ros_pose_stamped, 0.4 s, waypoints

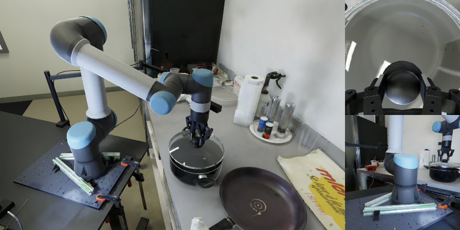R 340 -364 185, -1 0 -100, -11 -99 0, 42. Camera -227 -762 746, 61 58 -54, 69 -72 0
pose: {position: {x: 0.3404, y: -0.3637, z: 0.1847}, orientation: {x: 0.998, y: -0.057, z: -0.006, w: 0.001}}
gripper: {position: 0.0423}

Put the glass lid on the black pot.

pose: {position: {x: 0.3454, y: -0.3646, z: 0.1654}, orientation: {x: 0.998, y: -0.057, z: -0.034, w: -0.001}}
gripper: {position: 0.0023}
